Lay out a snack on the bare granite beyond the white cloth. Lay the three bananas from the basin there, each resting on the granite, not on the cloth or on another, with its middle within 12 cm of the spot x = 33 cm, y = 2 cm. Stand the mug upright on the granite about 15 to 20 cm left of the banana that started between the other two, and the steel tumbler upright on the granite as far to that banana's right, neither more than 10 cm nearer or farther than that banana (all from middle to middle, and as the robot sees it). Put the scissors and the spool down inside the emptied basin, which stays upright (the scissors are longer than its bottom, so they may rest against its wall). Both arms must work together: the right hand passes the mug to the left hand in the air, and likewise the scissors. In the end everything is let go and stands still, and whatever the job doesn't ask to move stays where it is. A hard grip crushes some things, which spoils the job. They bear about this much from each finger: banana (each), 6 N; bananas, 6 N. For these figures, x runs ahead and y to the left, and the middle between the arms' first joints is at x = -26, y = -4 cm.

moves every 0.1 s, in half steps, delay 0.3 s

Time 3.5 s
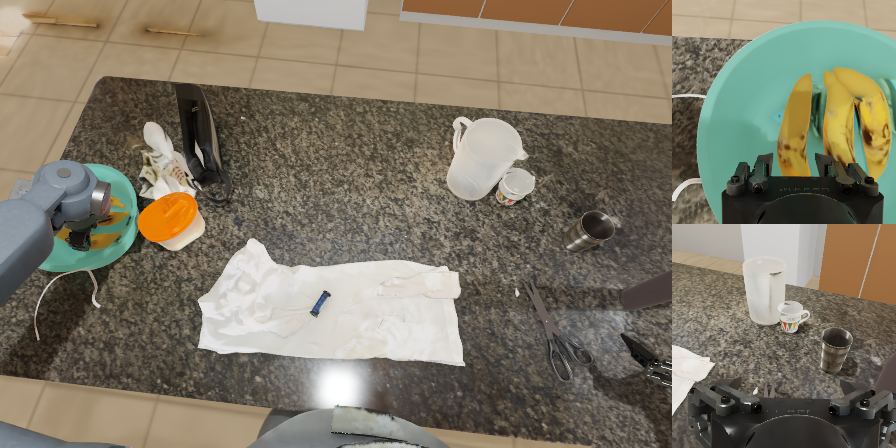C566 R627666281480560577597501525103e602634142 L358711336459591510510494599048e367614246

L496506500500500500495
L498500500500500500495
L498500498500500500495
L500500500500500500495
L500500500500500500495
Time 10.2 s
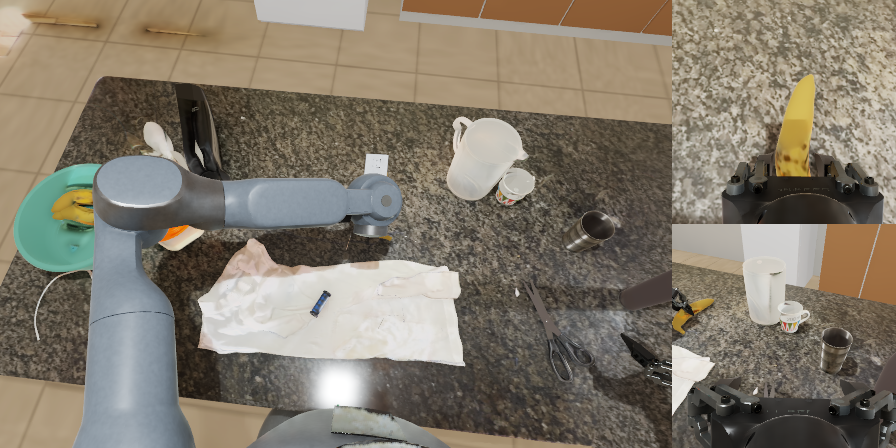C566 R627666281480560577597501525103e603634143 L522717359510590542599495488047e432617309

R511508547496514500500 L496460480
R508524580494522501494e557490540 L490446481500496498500
R514544599492532499494e582450552 L484448484502492498500
R509564602488534499486 L449446491502484500500
R511572603486536499489 L421442492502476500500e435488479
R513566603488536501493e602466626 L396438501504470500500e418488470
R515562603488536499500e598446645 L391442497504470498500
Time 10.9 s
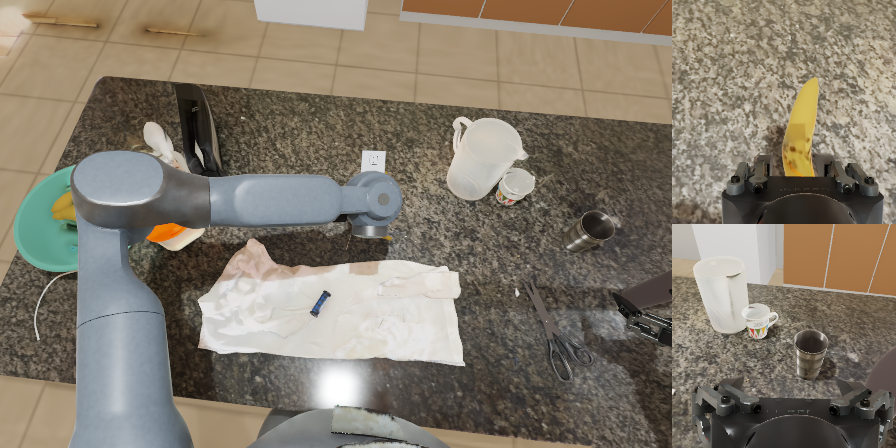C566 R632672299497564577600501502097e615630153 L518708355508591542600495493047e427613307

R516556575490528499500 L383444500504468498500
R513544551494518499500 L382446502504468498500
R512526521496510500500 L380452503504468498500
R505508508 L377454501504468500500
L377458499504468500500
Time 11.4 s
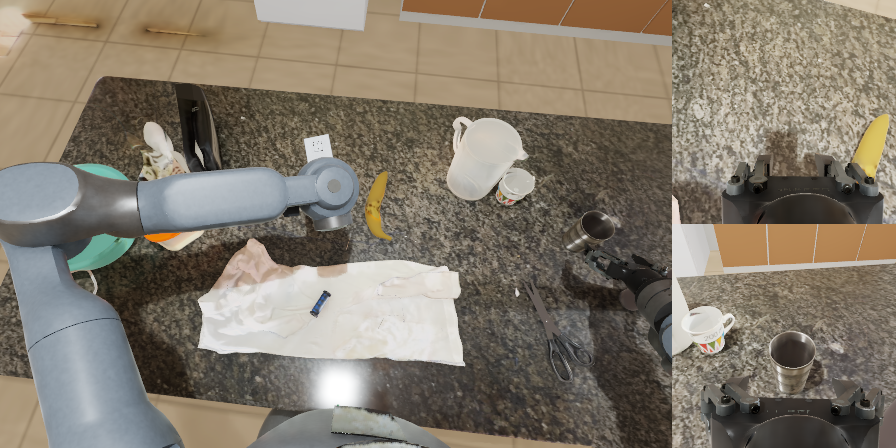C566 R636688322519570568596501472089e637621181 L490694356496589545598494520047e408608299

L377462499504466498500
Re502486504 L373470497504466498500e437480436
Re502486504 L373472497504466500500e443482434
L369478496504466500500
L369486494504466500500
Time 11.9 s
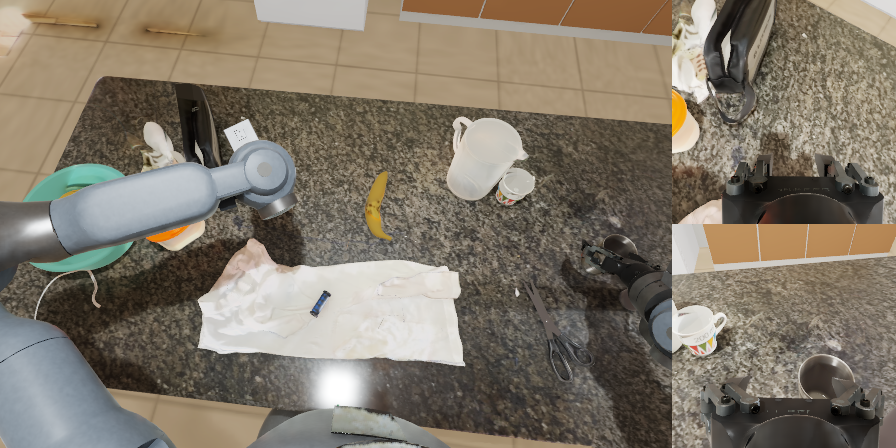C566 R637690324521571567595501470089e639619186 L458684356483588544587493549047e390605285

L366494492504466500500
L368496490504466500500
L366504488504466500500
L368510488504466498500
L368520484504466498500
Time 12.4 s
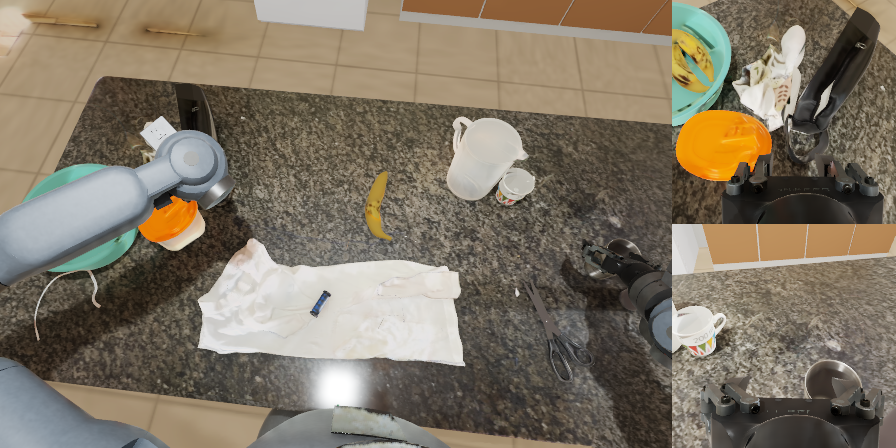C566 R637690324521571567595500470089e639617186 L425681354471587540569490572047e377605269

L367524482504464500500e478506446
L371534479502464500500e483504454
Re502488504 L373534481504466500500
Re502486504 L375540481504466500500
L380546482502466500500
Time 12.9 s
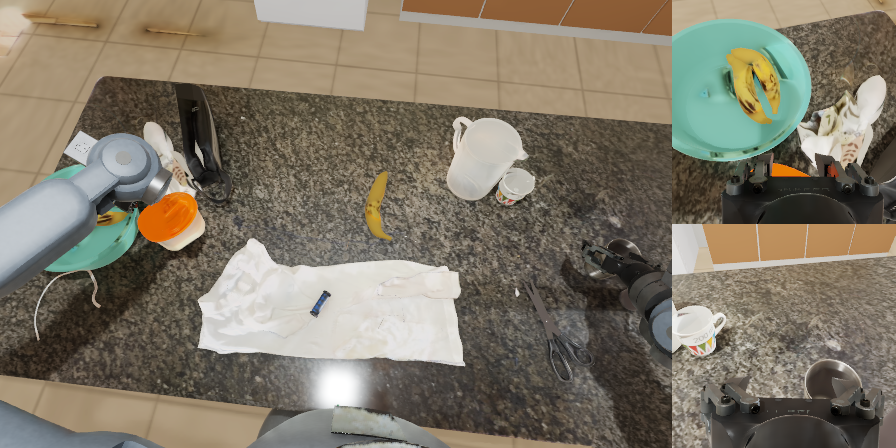C566 R637690324521571567595500470089e639617186 L392685350460586532544487589047e370608254

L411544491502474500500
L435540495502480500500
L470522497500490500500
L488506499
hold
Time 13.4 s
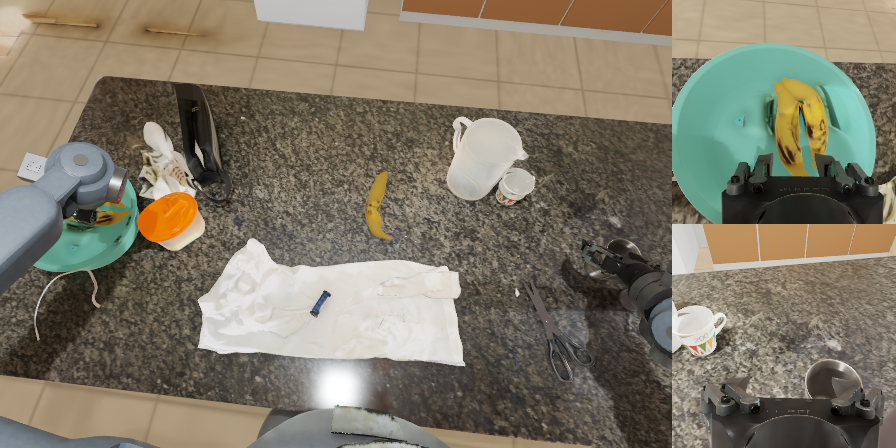C566 R637690324521571567595500470089e639616187 L365696347454586523519484597047e368610248

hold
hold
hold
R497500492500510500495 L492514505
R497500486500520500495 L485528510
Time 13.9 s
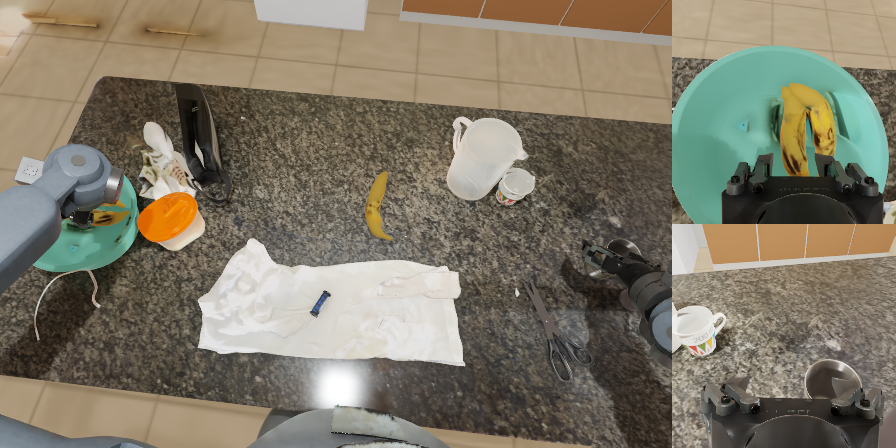C566 R637690324521571567595500470089e639615187 L363698347453585522517485597047e368610249

R495504474500532498500 L469552513
R501508468500546498500 L457568517
R505520475498552500500 L455568513
R515530486498556500500 L459558510
R524530496500550498500 L471542509500500500495
R524528499498544498500 L476532504500500500495e503520506
